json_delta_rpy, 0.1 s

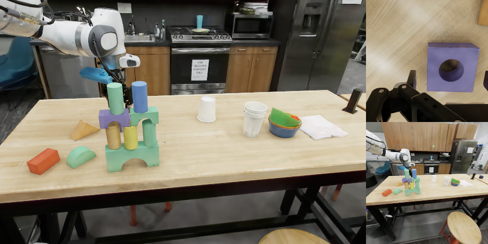R 717 -180 74, -1 -3 -100, 46 89 -3, 87. Camera -56 -476 487, 87 7 -50, 9 -100 3

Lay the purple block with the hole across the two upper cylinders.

{"arm": {"position": {"x": -0.1, "y": 0.0, "z": -2.5}, "grip": 1.00}}
